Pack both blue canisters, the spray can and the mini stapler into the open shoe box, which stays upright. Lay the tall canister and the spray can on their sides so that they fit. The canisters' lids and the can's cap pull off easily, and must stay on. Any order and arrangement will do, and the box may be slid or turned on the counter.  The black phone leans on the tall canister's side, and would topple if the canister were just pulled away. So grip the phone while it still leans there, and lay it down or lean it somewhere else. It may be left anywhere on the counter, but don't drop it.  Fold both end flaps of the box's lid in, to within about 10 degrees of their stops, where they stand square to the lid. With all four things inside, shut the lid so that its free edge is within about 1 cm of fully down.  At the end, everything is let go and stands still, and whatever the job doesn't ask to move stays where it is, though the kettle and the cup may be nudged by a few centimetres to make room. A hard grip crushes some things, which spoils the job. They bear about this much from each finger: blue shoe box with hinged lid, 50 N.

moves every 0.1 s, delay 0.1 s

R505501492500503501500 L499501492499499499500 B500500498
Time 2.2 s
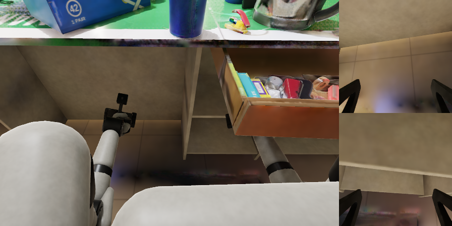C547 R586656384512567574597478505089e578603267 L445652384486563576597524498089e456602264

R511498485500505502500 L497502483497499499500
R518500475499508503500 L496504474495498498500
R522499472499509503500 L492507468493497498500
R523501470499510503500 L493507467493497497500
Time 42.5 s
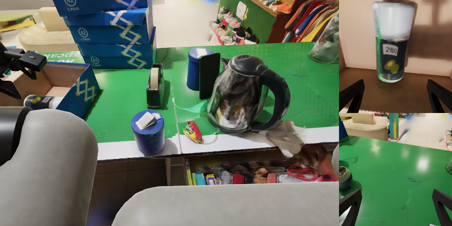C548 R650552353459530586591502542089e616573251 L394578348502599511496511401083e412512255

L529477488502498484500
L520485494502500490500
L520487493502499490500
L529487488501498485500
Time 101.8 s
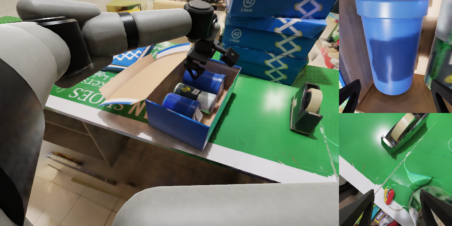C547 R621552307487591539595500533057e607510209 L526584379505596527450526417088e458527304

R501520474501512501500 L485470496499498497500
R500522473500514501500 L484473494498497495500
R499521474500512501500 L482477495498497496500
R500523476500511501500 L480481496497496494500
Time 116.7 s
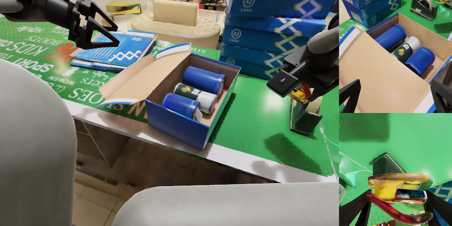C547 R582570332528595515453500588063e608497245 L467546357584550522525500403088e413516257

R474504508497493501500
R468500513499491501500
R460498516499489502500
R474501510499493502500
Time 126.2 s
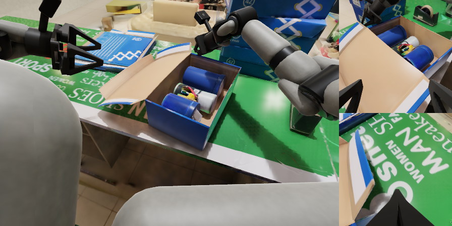C547 R525586416458566562583501556000e575551308 L456555347588536532534501406081e414509245

R490491499 L489514488502495495488
R488487494 L490518485504495493488
R487486492 L487527480501494493488
R490489492 L493528484501494494488
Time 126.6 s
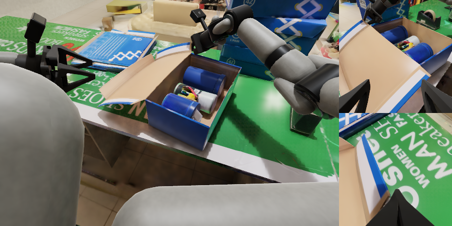C547 R521584416457565562582500557000e574551308 L451562340588527539540500408062e415508242

R493494491 L499528487502494495488
R492495490 L503531486502495495488
R494496491 L509532486501497496488
R496498492 L514532489501498497488
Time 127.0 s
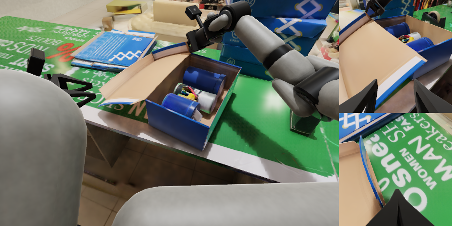C547 R517581412457565563582500557000e574553308 L451574334586520546547500412043e414511243

R496499492 L513527492501498498488
R497500494 L516527494500499499488
R497500496 L519527496501500499488
R498500497 L517521497500500499488
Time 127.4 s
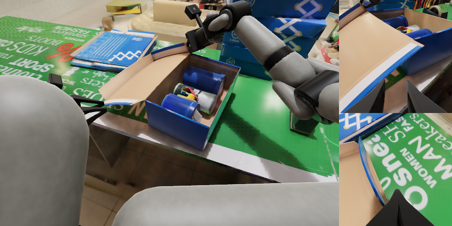C547 R517580411457565563583499556000e575554308 L456585331586518548549501413024e413517246

R503496500 L516517501499500499488
R508492503 L517513508500500500490
R512480497 L516507514500500500493
R517469490 L513499518500500499495
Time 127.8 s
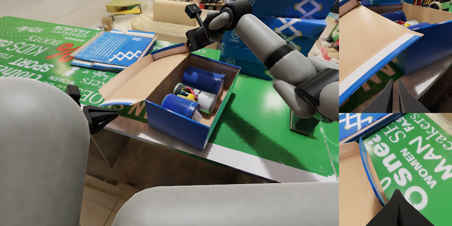C547 R517579411457565562582500557000e575553308 L463592332586517548549500413004e411523249

R514474491 L507496516
R511477487502499501500 L503493513
R510477478502497502500 L501490513
R513477474502497502500 L501487515
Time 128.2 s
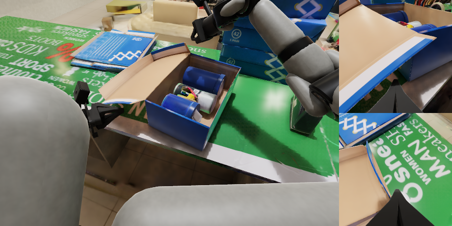C547 R521568405454564562581502559000e581552306 L466592336586517548549498413000e411526251

R514481473504495503500 L501487514
R513486469505492505500 L501487512
R513491470505491505500e529515477 L501488511
R511490470505491506500e527514476 L503489511
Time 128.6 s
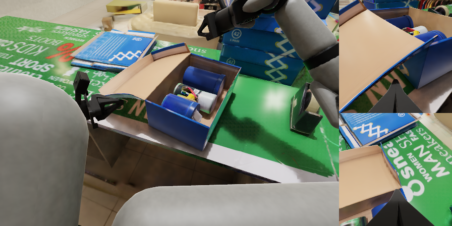C547 R525560394445557561575502566000e592555300 L465588341586517549550499413000e411526251

R508489468506490506500 L504491512
R508490469505490506500 L504492511
R508491472505491505500 L504494509
R505492474504492504500 L504495507
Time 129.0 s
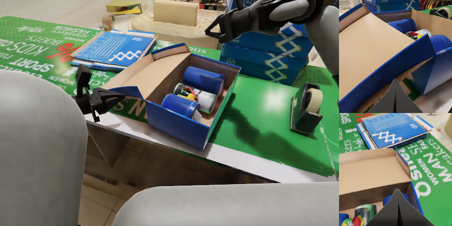C547 R528554383433546558566502575000e602560291 L466586345586518549550499413000e411526252

R504493478503493504500 L504495506
R503494482503493503500 L504495505
R502496485502495502500 L503495505
R501497489501496502500 L503495504
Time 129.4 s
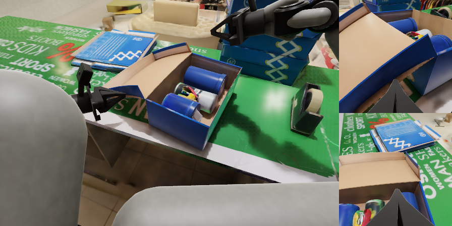C547 R531551375426540555560501580000e608561284 L466586346586518548549499413000e411526253

R499496490501496502500 L503495504
R500496491502497502500 L503495504
R499495490502496502500 L503495503
R500496490501496501500 L502496502
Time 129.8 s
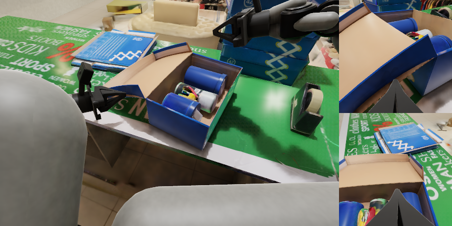C547 R531550372424537553557501582000e610562281 L467586346586518548549499413000e411527253

R501496490501497501500 L501496502
R499496491502497501500 L501497501
R498498494501497501500e506494495 L501497501
R499499496e505493497
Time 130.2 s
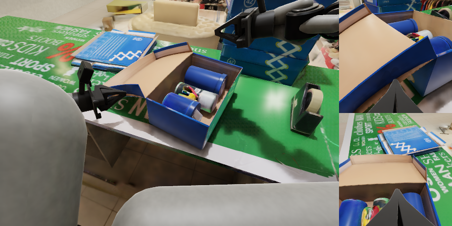C547 R532549370422535552555501583000e611563279 L467586347586518548549499413000e411527253

R499499497
R499498498
R499498498
R498498498
R498498498
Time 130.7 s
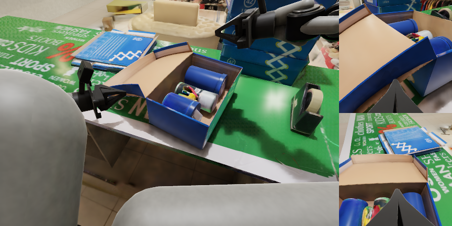C547 R532549370421535551555501584000e612562278 L467585347586517548549499413000e411527253

R499499499
hold
hold
hold
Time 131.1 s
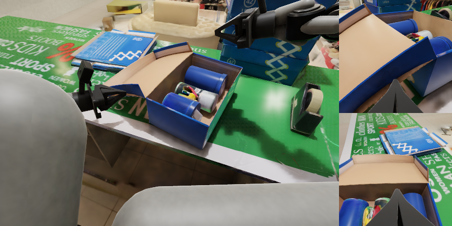C547 R532549369421534551554501584000e612562278 L467585347586517548549499413000e411527253

hold
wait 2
L496504498
L492508496500499501500
L486518493500497501500
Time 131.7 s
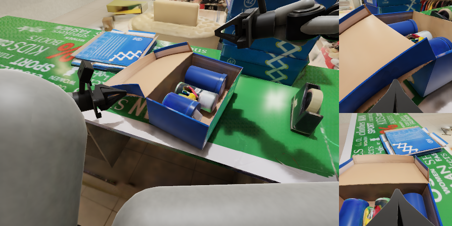C547 R532549369421534551554501584000e612562278 L467585347586517548549500413000e411527254

L482528490500496502500
L486538491498497502500
L495540494497498501500
R501499501e503493499 L504532502
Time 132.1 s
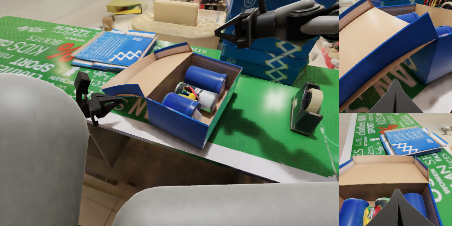C547 R532549369421534551554501584000e612561278 L463593345584517551551502414000e411530254

Re503492499 L507526508
L508515515
R502499501 L509508520
L502500519
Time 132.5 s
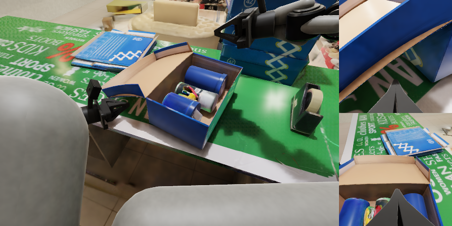C547 R531549369420535550553500585000e613560278 L467600350584517551552500414000e411538259

R501500501499501500500 L494494517
L485488514500500501500
L479485513
L478484512500500502500
